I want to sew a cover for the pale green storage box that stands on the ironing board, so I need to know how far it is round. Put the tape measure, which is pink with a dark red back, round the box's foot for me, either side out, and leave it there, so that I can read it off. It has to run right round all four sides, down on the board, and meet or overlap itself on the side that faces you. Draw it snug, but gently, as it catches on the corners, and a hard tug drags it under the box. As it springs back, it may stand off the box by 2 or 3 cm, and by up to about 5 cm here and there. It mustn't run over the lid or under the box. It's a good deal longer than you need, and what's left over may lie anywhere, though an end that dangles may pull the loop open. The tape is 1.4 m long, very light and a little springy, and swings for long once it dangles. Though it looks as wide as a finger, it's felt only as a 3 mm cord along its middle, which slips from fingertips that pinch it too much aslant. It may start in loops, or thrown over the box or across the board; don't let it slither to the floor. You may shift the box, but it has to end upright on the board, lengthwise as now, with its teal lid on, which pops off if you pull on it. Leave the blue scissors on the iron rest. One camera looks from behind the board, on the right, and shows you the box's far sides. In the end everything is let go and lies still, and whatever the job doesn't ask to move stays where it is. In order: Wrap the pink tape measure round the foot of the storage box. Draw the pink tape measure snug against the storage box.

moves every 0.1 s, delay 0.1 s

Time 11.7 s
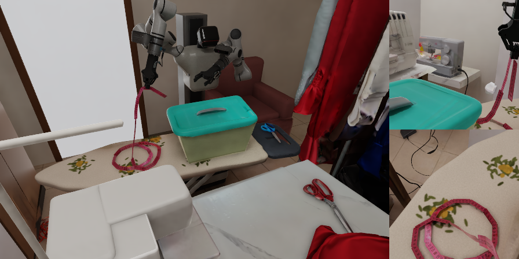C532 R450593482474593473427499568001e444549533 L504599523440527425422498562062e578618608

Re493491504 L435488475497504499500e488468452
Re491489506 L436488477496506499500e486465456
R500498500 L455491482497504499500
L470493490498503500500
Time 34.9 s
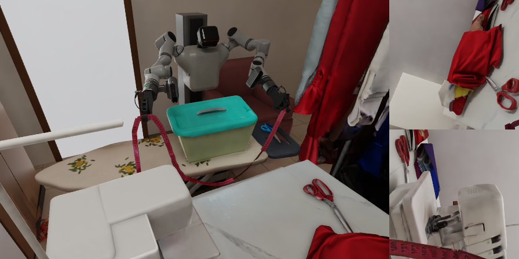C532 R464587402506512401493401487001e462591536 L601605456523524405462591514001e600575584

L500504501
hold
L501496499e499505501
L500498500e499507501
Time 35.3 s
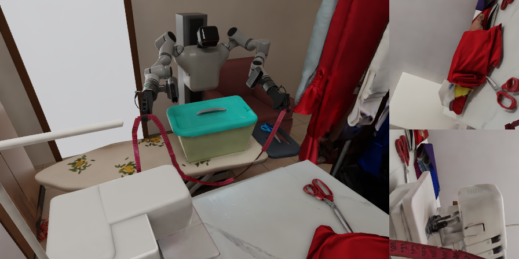C532 R464587402506512401493401487001e462591536 L601605456523524406462592514001e600575584

L499504501
L499502500
L500496499e499505501
L501498500e500507501
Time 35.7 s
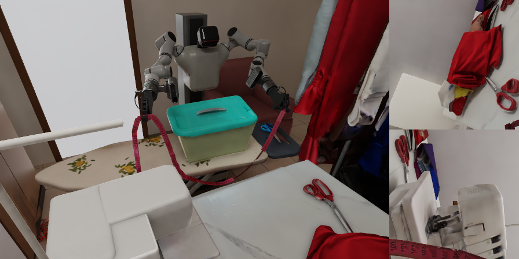C532 R464587402506512401493401488001e462591536 L601605456523524405462591514001e600575584

L500504501
L499502500
L500496499e499505501
Le500507501
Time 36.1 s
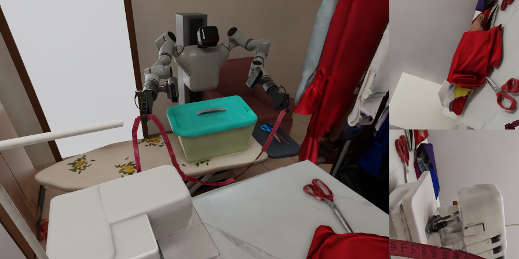C532 R464587402506512401493401488001e462591536 L600606457523524406462591514001e600575584

Le500507502
Le500507501
Le500507501
Le500507502
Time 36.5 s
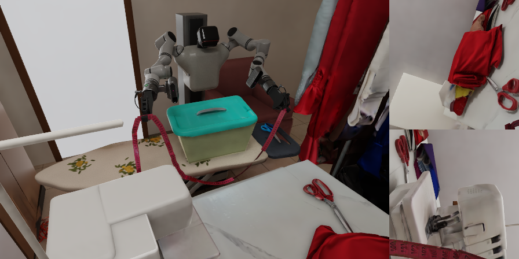C532 R464587402506512401493401488001e462591536 L600606457523524406461591514001e600575584

Le500507501
Le500507501
R496501508501501496500 L498503502500499504499
R491503517503503493500 L497507503500498507499
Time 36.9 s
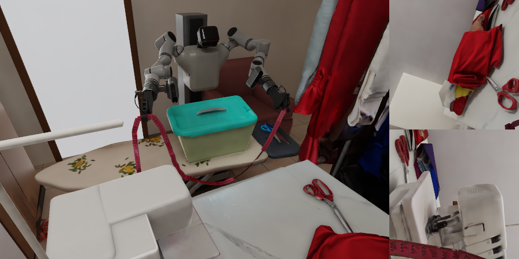C532 R463586403506512401490401488001e463594537 L600606457522524406460591514001e600576584

R482510536507506486500 L494515507500497515499
R477515551511509479500 L490523510500496521499
R473519559512510477500 L489527511500495524499
R473521561513510477500 L488528511500495525499
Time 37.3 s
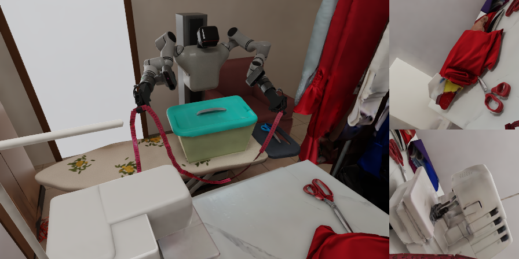C532 R454588422499522402461410480001e464602542 L597612460521529407436576510001e601579586

R471522562513510477500 L488526511500495524499e502512506
R472520562513510477500 L490524511501495523499e502511506
R474522562513510476500e478505506 L491518509501495521499
R477521561513509477500e468502505 L493516509501495521499
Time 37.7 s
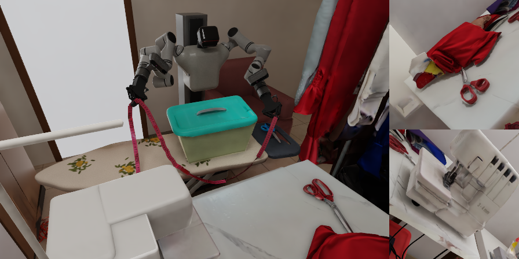C532 R444595447496540408429435474001e459607547 L594621464517535408414551504001e601585588

R473524562514509480500 L492514509501495519499
R474523561514509480500 L494511509501494518499
R478526560514508481500e464496507 L494509509502495517499
R478527559514507482500e458497513 L495507510502495516499
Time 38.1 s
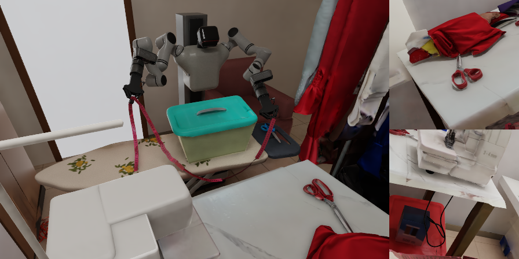C532 R434606472500558419410466475001e447607550 L590625467513540409404527498001e602588590

R476532557516504486500 L499503511502495514499
R479533554515502488500 L500502513502496513499
R484537545514501491500 L504498517502497511499
R484542539514500494500 L507496521502497509499
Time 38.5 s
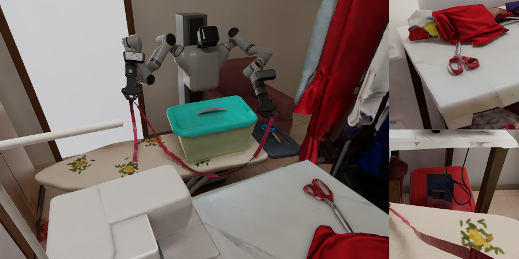C532 R426620494509573433404488474001e433608559 L589625472510545411401508493001e606589594

R493543518510502494500e491514532 L512489528501497507499
R497544503506504494500e500517531 L515485534501498505499
R504543483502506496500 L521480542502498503499
R507543468500509497500 L523476548
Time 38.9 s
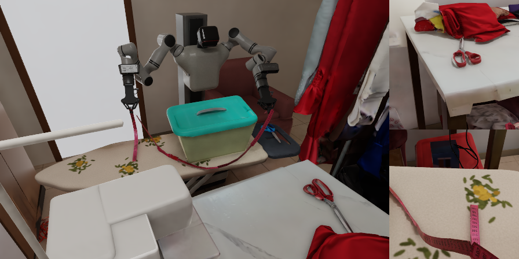C532 R423637495510579439402497480001e432614569 L593619486507547412400500492001e615586604

R514539454497508497500 L523474553502500500499
R516535448495508498500 L521476556504502500499
R518528445494506499500 L517480558506503500499
R519525445494505499500e519502491 L511483559507504500499e519471547
